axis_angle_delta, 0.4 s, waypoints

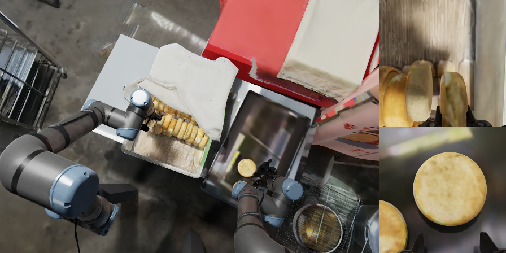R 536 -322 48, 5 26 -96, 98 -22 0, 63. L 472 275 149, -1 5 -100, -24 97 5, 26. Camera 321 -58 1346, 18 12 -98, 56 -83 0

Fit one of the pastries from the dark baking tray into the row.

right position: 0.0 0.1 0.0; rotation: -0.86 0.28 0.42 0.3; gripper: 6.2
left position: -0.1 -0.1 -2.8; rotation: 0.28 0.92 0.28 0.2; gripper: 2.6
